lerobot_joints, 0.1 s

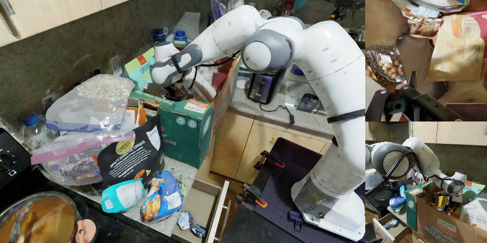R joints -5 49 -1 -81 2 126 87, 703 -75 68, -7 3 -100, 99 -10 -8, 87. Camera 184 535 727, 43 -60 -68, -81 -58 0
{"j1.pos": -5.3, "j2.pos": 49.1, "j3.pos": -1.4, "j4.pos": -80.8, "j5.pos": 2.2, "j6.pos": 125.8, "j7.pos": 87.4, "grip.pos": 99}

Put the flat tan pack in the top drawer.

{"j1.pos": -5.6, "j2.pos": 51.3, "j3.pos": -1.4, "j4.pos": -79.1, "j5.pos": 2.1, "j6.pos": 124.5, "j7.pos": 87.3, "grip.pos": 100}
